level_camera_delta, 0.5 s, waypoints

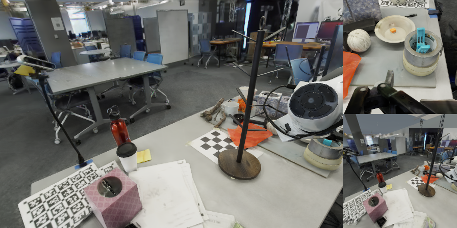R 462 341 462, 61 60 52, 63 2 -77, 87. Camera 539, -3 46 89, 100 6 0

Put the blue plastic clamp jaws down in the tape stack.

R503499489497498500501
